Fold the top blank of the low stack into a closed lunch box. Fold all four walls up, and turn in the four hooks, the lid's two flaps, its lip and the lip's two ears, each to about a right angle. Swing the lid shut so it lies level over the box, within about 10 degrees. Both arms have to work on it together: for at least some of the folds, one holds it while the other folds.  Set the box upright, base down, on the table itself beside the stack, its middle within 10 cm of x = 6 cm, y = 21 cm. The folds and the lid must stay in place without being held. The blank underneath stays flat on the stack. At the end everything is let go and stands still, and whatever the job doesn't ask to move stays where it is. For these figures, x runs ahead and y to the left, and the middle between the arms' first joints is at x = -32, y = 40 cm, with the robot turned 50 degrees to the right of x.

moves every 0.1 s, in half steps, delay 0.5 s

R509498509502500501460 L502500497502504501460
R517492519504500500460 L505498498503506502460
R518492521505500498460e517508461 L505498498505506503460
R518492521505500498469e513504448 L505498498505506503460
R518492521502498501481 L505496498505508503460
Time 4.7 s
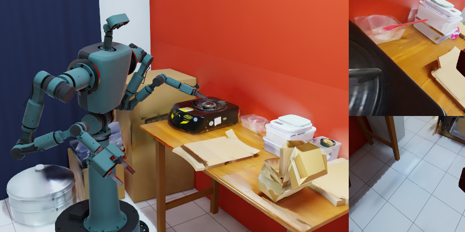C520 R454688586574562474464504407086e335673619 L545662777589533469479470407086e426685808

R520492522504500500493 L505496498505508503477
R520492522504500500500e529512473 L505496498503506502495
R515492515504500500500e520504465 L504498500503504502500
R515494515 L505498498503506502500e526496528
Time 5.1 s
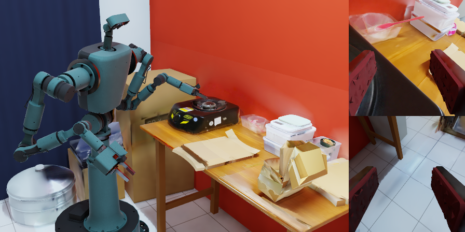C520 R457688590573564476463507407029e339675616 L546661775587535465475471408024e431685812

R518494521505500498500 L506498497503506502500
R520494522507500499500 L505498498505506503500
R520492522506500501500e535512494 L505498498505508503500
R519492524504500500500e535512494 L506496497506508501500
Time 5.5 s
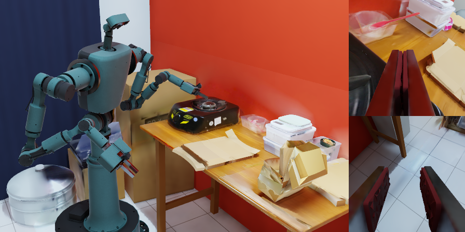C520 R460687594572565477462510408023e345677612 L547661774584538461470472409000e437685818

R520492522505498498500 L506498497506508501500
R520494522507498499500 L505498498505508503500
R514494517 L503496499
R515494518504500500500 L505496498503504502500
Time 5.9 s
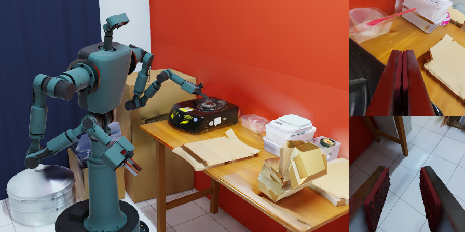C520 R464686598571567479461513409022e351680611 L548661772581541457465473410000e443684823

R518494521506500501500 L506498497503508502500e527488529
R520492522505500498500 L505498496503508502500
R520494522505500498500 L505498498505508503500
R518494521506500501500 L506496497505508503500
